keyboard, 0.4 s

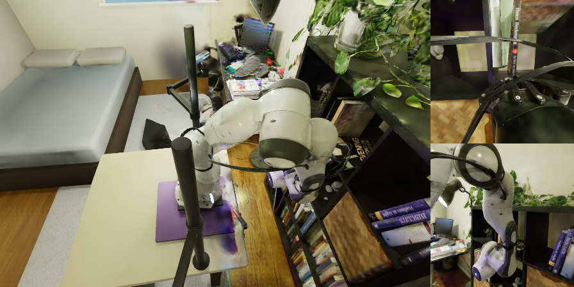R 568 751 588, 97 0 24, 0 -100 0, 13. Camera 1156, 0 72 69, 100 0 0

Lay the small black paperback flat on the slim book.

> d7 f3 w2 k1 x13
